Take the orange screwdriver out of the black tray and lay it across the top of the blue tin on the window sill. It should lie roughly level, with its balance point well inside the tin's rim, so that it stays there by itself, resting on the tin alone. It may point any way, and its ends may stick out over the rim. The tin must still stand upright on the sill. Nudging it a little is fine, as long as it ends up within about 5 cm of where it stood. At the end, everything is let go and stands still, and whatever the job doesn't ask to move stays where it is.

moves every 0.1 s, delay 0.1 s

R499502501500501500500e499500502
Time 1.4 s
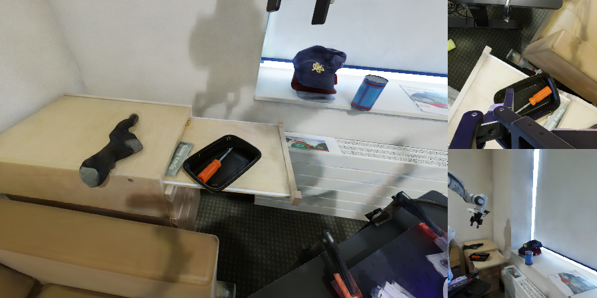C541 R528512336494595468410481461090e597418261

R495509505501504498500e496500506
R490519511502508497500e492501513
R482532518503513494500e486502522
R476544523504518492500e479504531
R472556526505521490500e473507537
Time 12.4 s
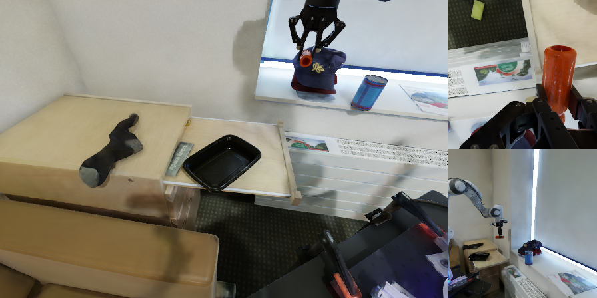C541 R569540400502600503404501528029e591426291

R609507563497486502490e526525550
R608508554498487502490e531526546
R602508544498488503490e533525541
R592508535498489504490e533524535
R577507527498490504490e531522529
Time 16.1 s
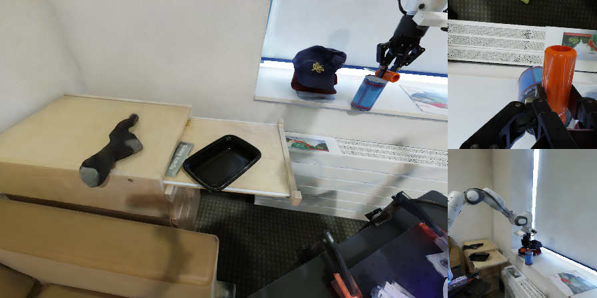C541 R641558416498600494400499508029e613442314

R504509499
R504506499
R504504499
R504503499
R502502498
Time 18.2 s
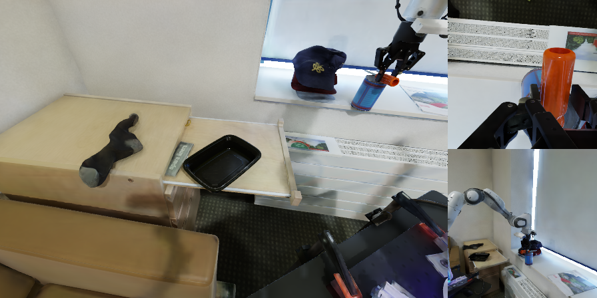C541 R642561415500600496400500508032e613441314

R501498502
R501498502
R501498502
R501499502
hold
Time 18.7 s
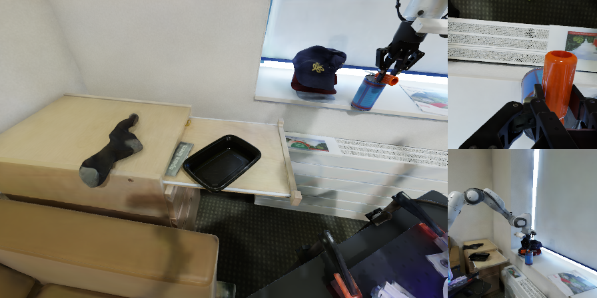C541 R642560415500600496400500508033e613441314

hold
hold
R501500500500500500512
R500501500499500500512
R500501500499500500510
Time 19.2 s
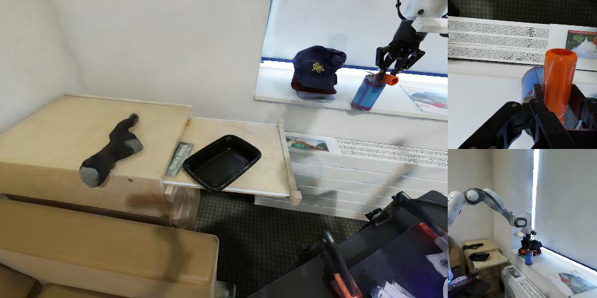C541 R642560416500600496400500508044e613441314

hold
hold
hold
hold
hold
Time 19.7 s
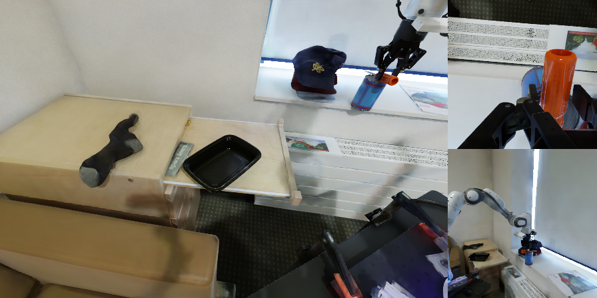C541 R642560415500600496400500508045e613441314

hold
hold
hold
R501500500500500500515
R500500500500500500515
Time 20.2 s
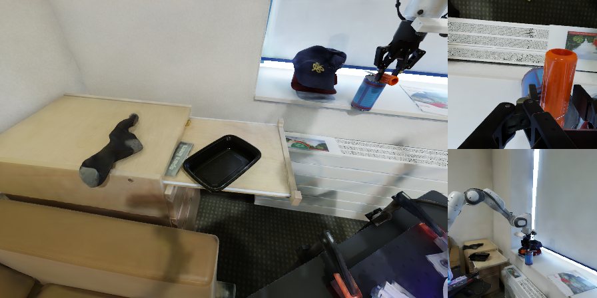C541 R642560416500600495400500508047e613442315

R500499500500500500513
hold
hold
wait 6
R500485499500500500508
R500470499500500500508
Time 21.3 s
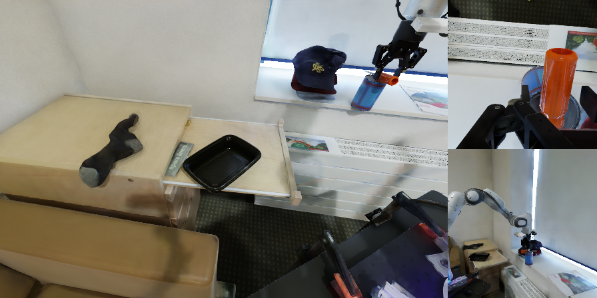C541 R642560416500600495400500508062e613441314

R500453493501500500515
R499439486501500500508
R499440479501500500510
R499445475
R499465478
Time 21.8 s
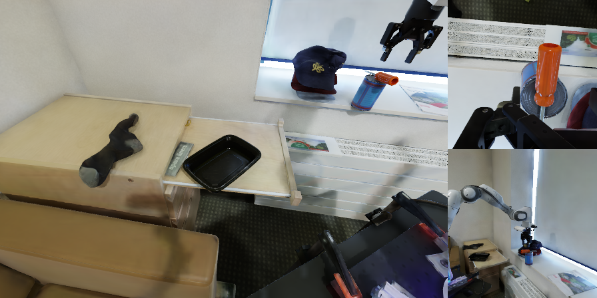C541 R642542415499600496400499508080e612437309

R500483481
R500497485
R501503488
R501503490
R501501492
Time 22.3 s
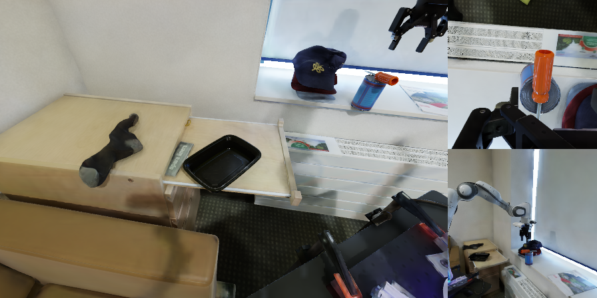C541 R642538412498600496400499508080e611433304

R502499493
R502497496
R502497498
R502498500
hold
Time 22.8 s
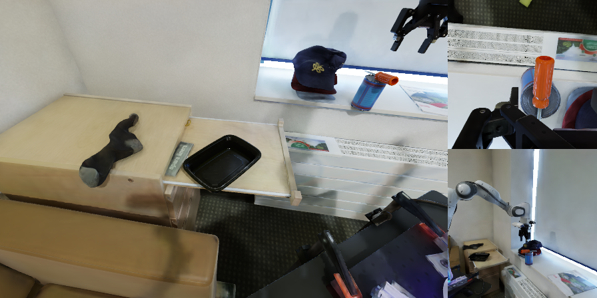C541 R642537410499600496400499508080e611432303

R501502502
R500502502
R500502502
R500501502
R500501502
R500501502
R500501502
R500501502
R500501502
R500501502
R500501502
R500501502
R500501502
R500501502
R500500502
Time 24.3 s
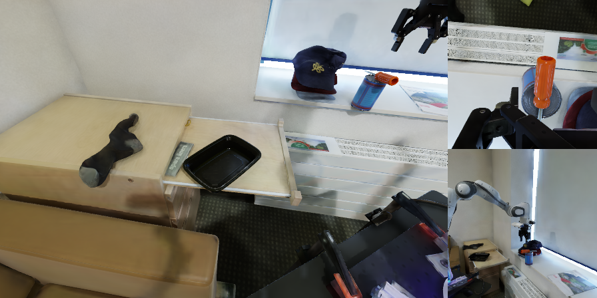C541 R642538410499600496400500508080e611432303

R500499502
R500499502
hold
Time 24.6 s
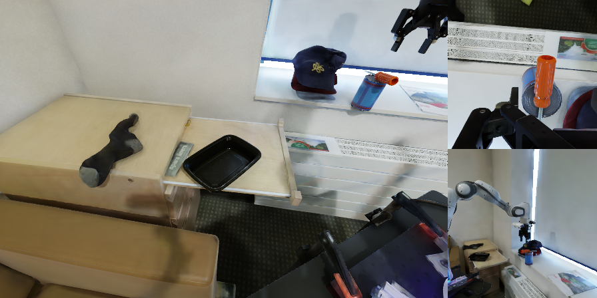C541 R642538410499600496400500508080e611432303

done
